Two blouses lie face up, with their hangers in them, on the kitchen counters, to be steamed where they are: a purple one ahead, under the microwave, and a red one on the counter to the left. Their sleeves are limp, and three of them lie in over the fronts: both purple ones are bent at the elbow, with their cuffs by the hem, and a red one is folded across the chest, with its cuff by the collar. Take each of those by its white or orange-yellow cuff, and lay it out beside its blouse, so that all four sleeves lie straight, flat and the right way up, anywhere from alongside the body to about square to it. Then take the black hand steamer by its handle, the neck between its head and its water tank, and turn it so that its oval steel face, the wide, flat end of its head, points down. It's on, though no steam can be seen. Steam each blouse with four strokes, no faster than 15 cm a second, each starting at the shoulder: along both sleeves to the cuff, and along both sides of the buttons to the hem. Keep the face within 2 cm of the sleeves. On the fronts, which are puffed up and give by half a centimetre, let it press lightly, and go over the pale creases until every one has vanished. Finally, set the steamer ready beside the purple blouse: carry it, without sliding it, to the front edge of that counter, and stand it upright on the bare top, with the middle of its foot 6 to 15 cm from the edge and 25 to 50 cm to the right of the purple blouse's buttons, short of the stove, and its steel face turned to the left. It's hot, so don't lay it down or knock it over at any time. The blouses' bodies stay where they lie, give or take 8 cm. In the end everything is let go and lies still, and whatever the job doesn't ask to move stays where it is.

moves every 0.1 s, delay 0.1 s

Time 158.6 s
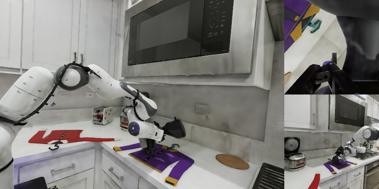C502 R543573488555527579464423552047e420492400

R467495473
R466495473
R466495473
R466495473
R467495473
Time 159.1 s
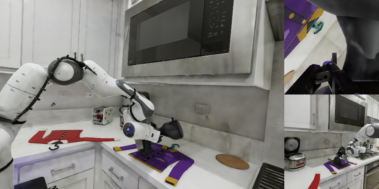C502 R537573481555528579464423552047e416487396

R467495474
R467495474
R466495474
R466495473
R466495473
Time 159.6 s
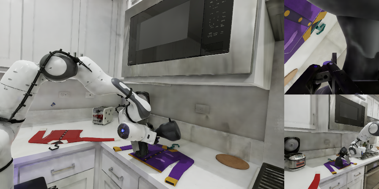C502 R531573475555528579464423552047e412483392

R466495473
R467494473
R467494475
R468494476
R469494478
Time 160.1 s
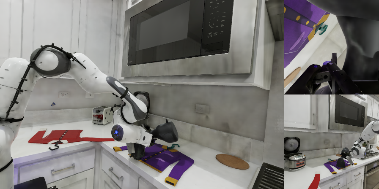C502 R525573468555528578465423553047e408480389

R471494479
R475473484
R479452488
R481453491
R482461492
